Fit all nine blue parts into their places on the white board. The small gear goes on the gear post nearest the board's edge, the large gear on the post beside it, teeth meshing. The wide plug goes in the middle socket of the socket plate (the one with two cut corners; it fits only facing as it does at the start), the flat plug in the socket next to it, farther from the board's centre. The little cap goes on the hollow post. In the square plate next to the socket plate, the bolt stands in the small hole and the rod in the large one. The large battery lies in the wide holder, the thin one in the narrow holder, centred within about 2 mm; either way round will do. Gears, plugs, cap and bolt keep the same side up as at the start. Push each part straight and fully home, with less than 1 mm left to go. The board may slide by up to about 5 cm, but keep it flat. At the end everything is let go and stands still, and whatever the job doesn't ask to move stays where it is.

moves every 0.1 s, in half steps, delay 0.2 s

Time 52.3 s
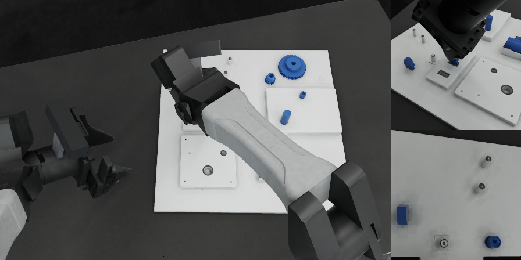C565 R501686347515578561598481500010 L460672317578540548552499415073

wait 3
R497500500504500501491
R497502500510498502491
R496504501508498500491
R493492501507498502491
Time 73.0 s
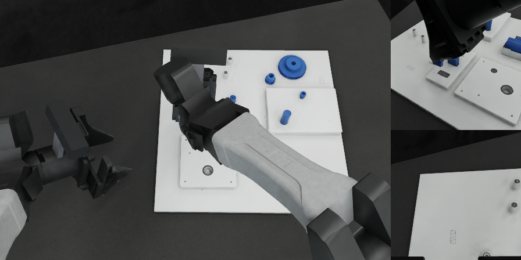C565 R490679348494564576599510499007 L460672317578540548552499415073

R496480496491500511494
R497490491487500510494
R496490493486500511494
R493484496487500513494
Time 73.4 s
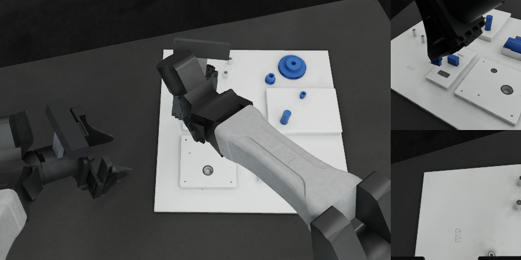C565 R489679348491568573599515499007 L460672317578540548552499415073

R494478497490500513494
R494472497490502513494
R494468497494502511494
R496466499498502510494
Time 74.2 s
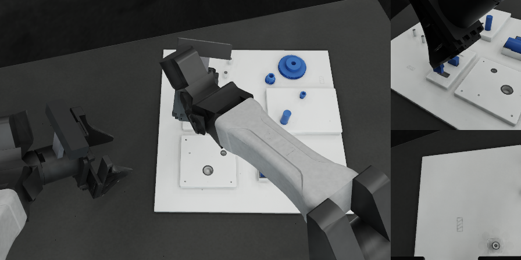C565 R489682347487574566598519498007 L460672317578540548552499415073

R499466504
R497468506504500504494
R497474503504500504494
R499478501
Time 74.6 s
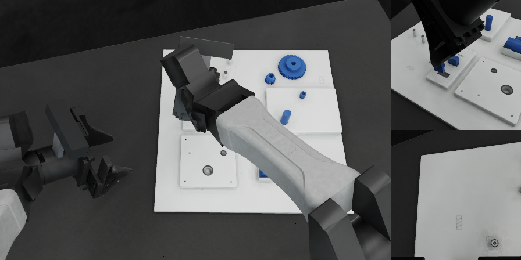C565 R489681347487575565598520497007 L460672317578540548552499415073

R499480501
R499480501
R499482501
R500488500
R500496500
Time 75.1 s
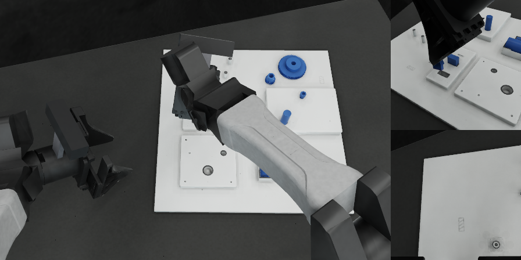C565 R488679347486574566598521497007 L460672317578540548552499415073

hold
R500508500
R500508500
R500508500
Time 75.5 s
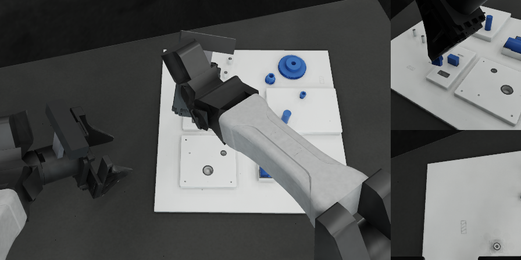C565 R488677347485573567598522497007 L460672317578540548552499415073

R500508500
R500508500
R500506500
R500506500
R500506500
R510502502503500500494
R520498503506500503494
R524504502506500503494
R523500506508498503494
R510504510508498503494
R500508508508496503494
R496514507506494500494
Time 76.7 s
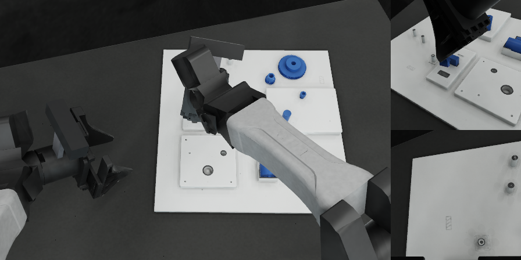C565 R493680347487574566598522495007 L460672317578540548552499415073

R496516504504494499494
R499518504504494499494
R499526501
R501532499499496496494
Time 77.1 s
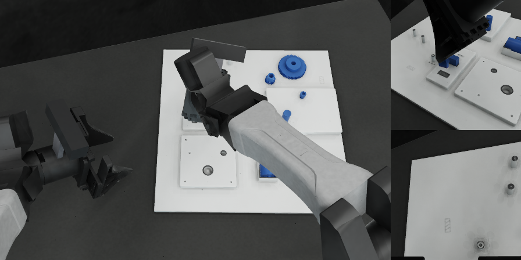C565 R493681347486573567597523496007 L460672317578540548552499415073

R500532500499496496494
R500530500499496496494
R500532500499496496494
R500536500499496496494
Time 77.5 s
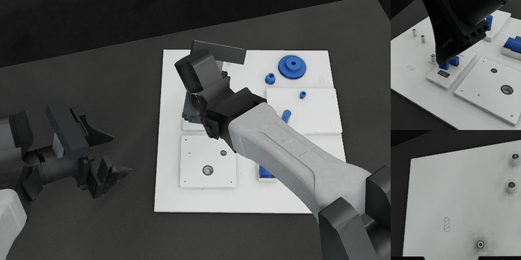C565 R493683347486572568597523496007 L460672317578540548552499415073

R500536500499496496494
R500536500499496496494
R501536499497496494494
R503538497497496494494
R503538497497496494494
R503538497497496494494
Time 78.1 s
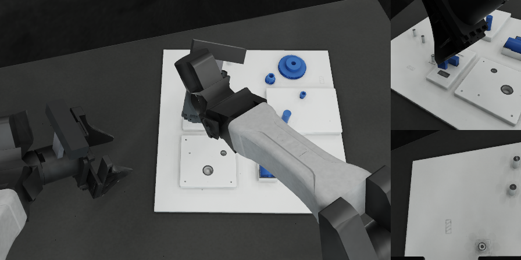C565 R492682348485572568597524496007 L460672317578540548552499415073

R503536497497496494494
R503530497496496496494
R501520499
R500508500
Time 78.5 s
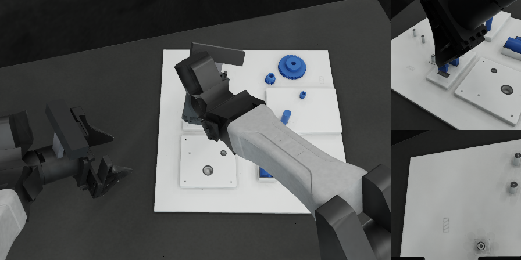C565 R493685348486572568597522497007 L460672317578540548552499415073

hold
hold
R501502501508502500494
R504506501516506499494
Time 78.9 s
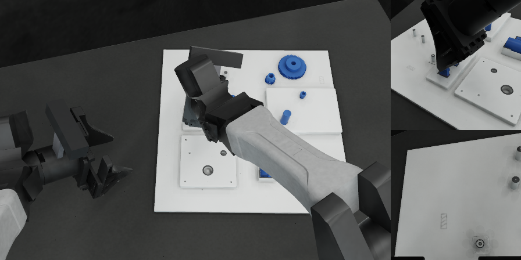C565 R493687347485573567598521498007 L460672317578540548552499415073

R508506500513506499494
R511506497507504496494
R514506500503504494494
R516508499502504493494
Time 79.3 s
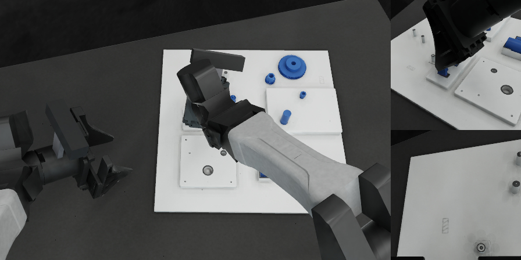C565 R492687348484569571597524499007 L460672317578540548552499415073

R517508500500504494494
R518510502500504494494
R518510502504506487494
R517510500509506480494
R517510500512506475494
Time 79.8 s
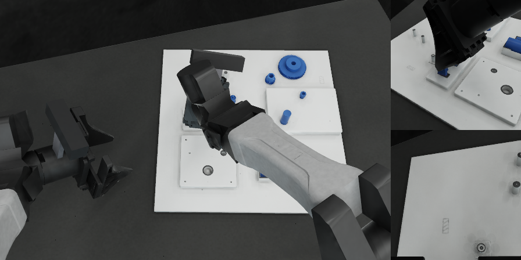C565 R492687348484569571597523499007 L460672317578540548552499415073

R517510500515506469494
R516510499513506471494
R514512500513508471494
R513512499513508473494
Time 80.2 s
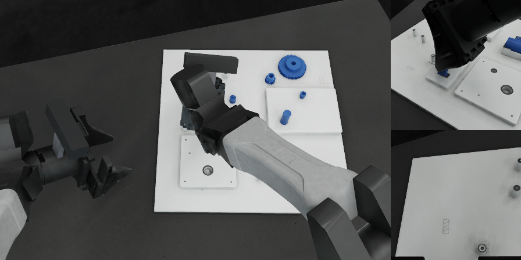C565 R492687348489566574599516501007 L460672317578540548552499415073

R513514499513508473494
R511516497509508480494
R510516499505506485494
R509518497503506489494
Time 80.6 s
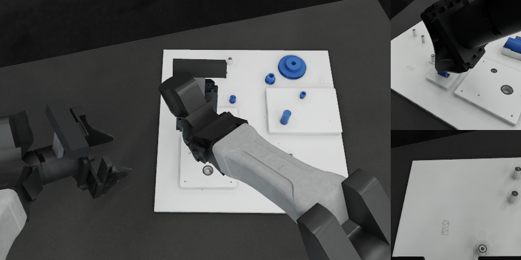C565 R492687348495562578600506501007 L460672317578540548552499415073

R507520499502506490494
R507520499500506492494
R507520499499504493494
R507520499499504493494
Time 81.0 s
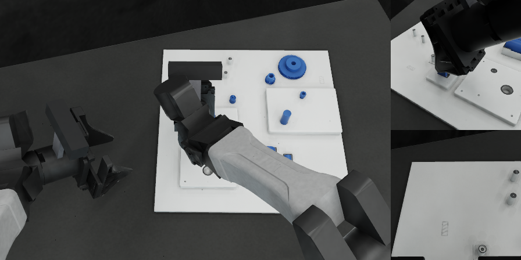C565 R492687348498561579600503501007 L460672317578540548552499415073

R507520499499504493494
R507520499499504493494
R507520499499504496494
R507518499
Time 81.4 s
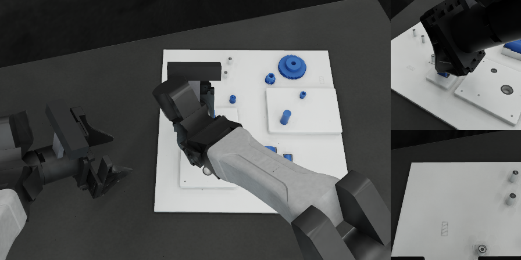C565 R492687348499560580600502500007 L460672317578540548552499415073

R507520499
R507518499
R507518499
R507518499
R507520499
R507520499
R501484501501502501494
R497452506508500506494
R496422507513500510494
R494394508517500514494
R494374508520500517494
R494354508524500519494
R490378507512500521494
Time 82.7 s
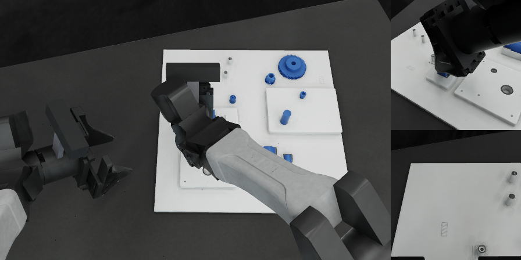C565 R492686348499559581600502500007 L460672317578540548552499415073

R489412503502500523494
R489436500497500520494
R487452496491500520494
R485460495488500520494
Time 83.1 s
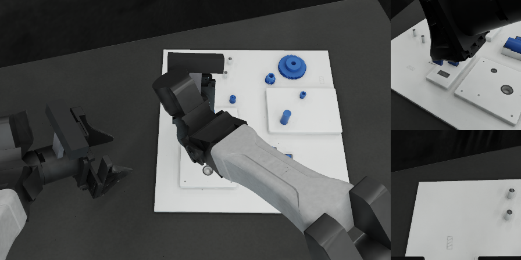C565 R491679349497557582600506500007 L460672317578540548552499415073

R483468494486498520494
R485478493484500518494
R487490490483500517494
R487496487480500517494
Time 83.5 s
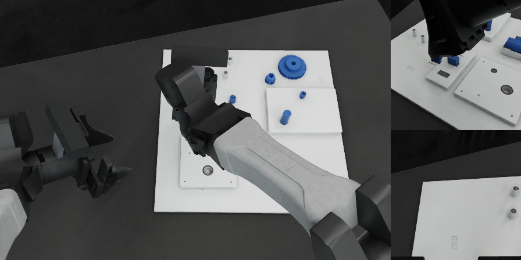C565 R490677349493560580599512500007 L460672317578540548552499415073

R487494487481500515494
R485484490484500515494
R486474491487500515494
R487468493491500514494
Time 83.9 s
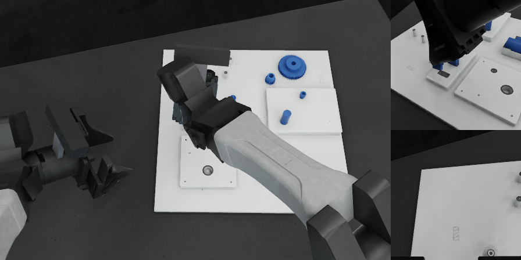C565 R490681348491566574599515499007 L460672317578540548552499415073

R489466494496502513494
R490468496497502511494
R492466497498502510494
R492466497498502510494
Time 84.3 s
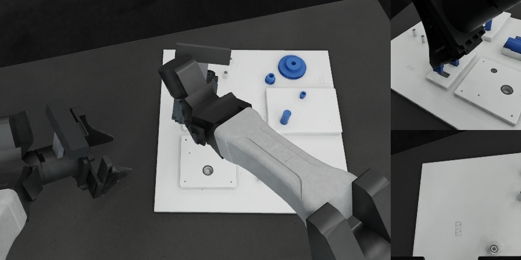C565 R489682348489569572599517499007 L460672317578540548552499415073

R493468498500502508494
R497472500501502507494
R500476500
R500478500
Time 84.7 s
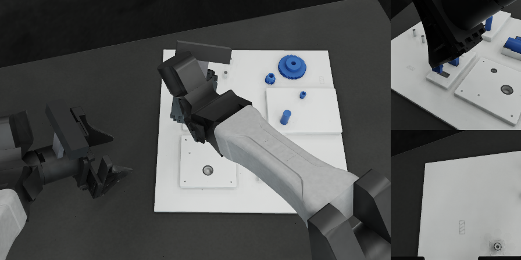C565 R488680347488570571598520498007 L460672317578540548552499415073

R500476503
R499476501
R497476503
R497478503
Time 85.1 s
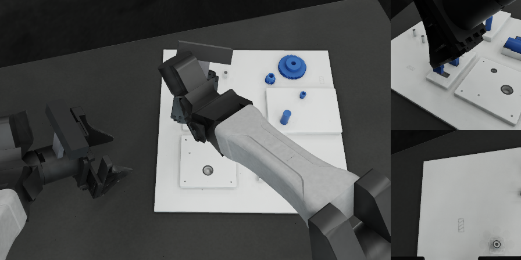C565 R488681347488570570598520497007 L460672317578540548552499415073

R497484503
R499492501
hold
hold
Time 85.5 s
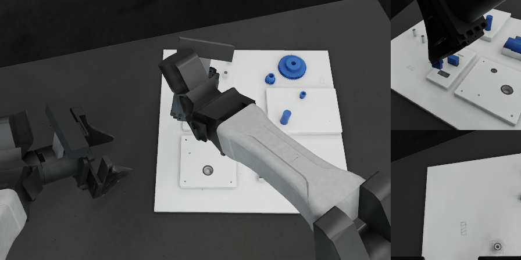C565 R488678347487569571598522497007 L460672317578540548552499415073

hold
R508498503503498500494
R517494503506498503494
R521500505506498503494
R524510505506498503494
R517534503
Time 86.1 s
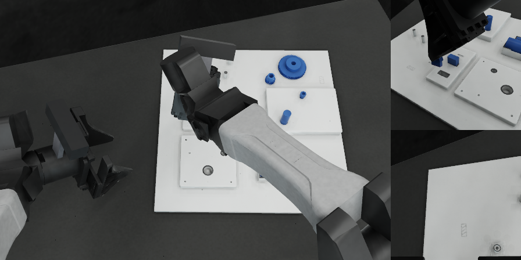C565 R489676347486568572597523497007 L460672317578540548552499415073

R510552499499496496494
R506558494497496494494
R503552497497496494494
R504560496496496493494
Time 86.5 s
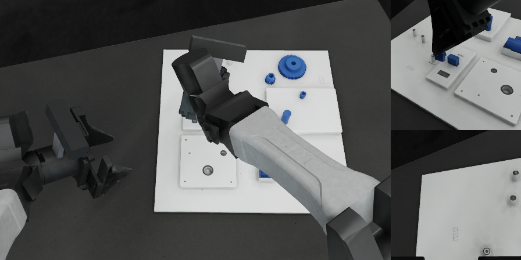C565 R491677348486567573597525496007 L460672317578540548552499415073

R506566494494496491494
R507572493493496490494
R507578490490496490494
R507580490490496490494
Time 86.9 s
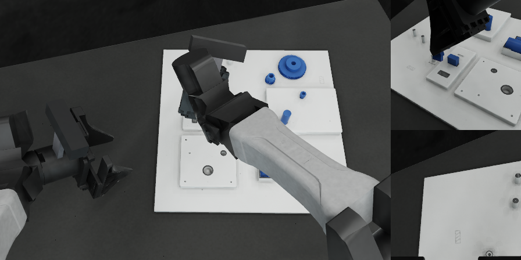C565 R491676349485565574597526496007 L460672317578540548552499415073

R509584489490496490494
R509586489490496490494
R509584489489496488494
R507580490490496490494
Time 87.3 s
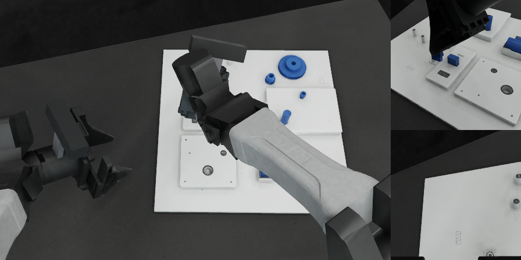C565 R491677349485565575596526497007 L460672317578540548552499415073

R507578490490496490494
R507578490490496490494
R507580490489496488494
R509572489489496488494
R507550490493496493494
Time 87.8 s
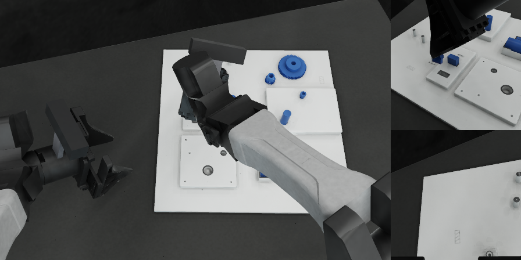C565 R491679349485565574597525497007 L460672317578540548552499415073

R504518496
hold
R503502497
R503502497
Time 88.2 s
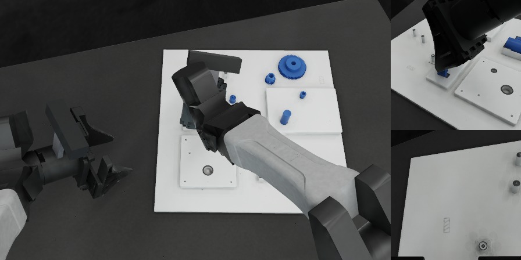C565 R492687348487568572598522498007 L460672317578540548552499415073

R504502496
R504502496
R504502496
R504502496
R504502496
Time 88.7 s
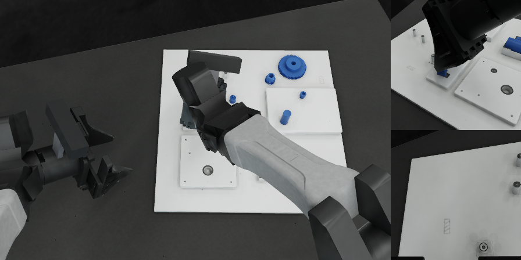C565 R492687348486568572598522498007 L460672317578540548552499415073

R504502496
R504502496
R501498496501502496494
R500494494506504494494
R499496493506502494494
R500496492504502496494
R503500494503504494494
R504502496502504493494
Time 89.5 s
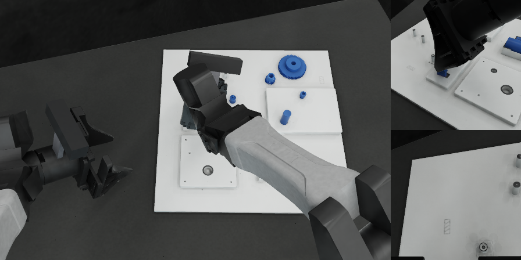C565 R492687348486567573597523498007 L460672317578540548552499415073

R504502496502504493494
R503502494502504493494
R504502496502504493494
R504502496502504493494
R504502496502504493494
R503502494500502494494
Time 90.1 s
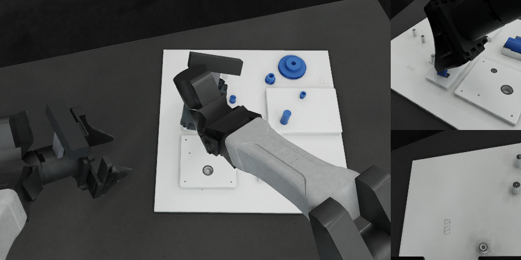C565 R492687348486566574597523498007 L460672317578540548552499415073

R501502496
hold
hold
hold
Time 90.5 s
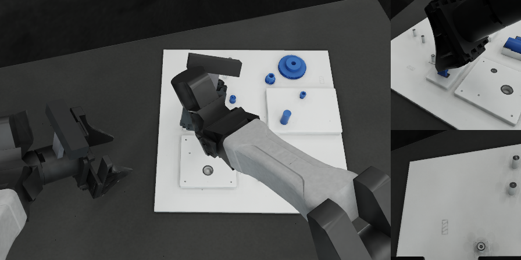C565 R492687348489566575598521497007 L460672317578540548552499415073

hold
R501504499492496500494
R504506499486494500494
R506506500486494500494
R501506504490494501494
R501504513493494504494
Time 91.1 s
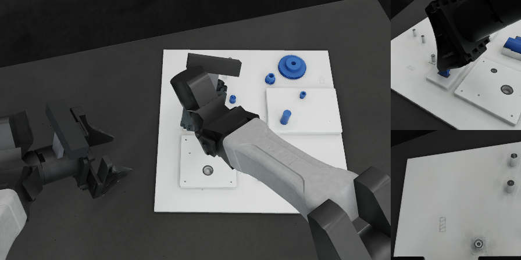C565 R493687347490568573598519497007 L460672317578540548552499415073

R503504514496496504494
R504506516497496503494
R507506519
R505506517501498496494
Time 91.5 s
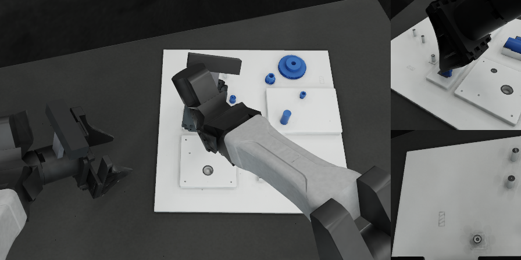C565 R493687346488570570598519498007 L460672317578540548552499415073

R505506517506500489494
R504508516510500482494
R504508516515502478494
R505508517515502475494
